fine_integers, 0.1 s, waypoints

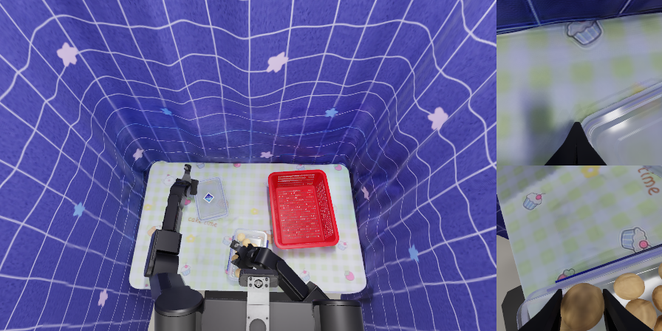R 218 90 93, 12 66 -74, 89 -40 -22, 35. L 579 324 29, 58 -8 -81, -14 -99 0, 0. Camera 21 8 1299, 46 3 -89, 3 -100 -2
21812,8979,9318,-21615,-12761,-6273,3473,57858,32425,2931,29391,-2051,9600,0

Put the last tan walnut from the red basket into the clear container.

22774,8020,4277,-21675,-12693,-5234,2232,57657,32464,2743,29436,-2016,9447,0
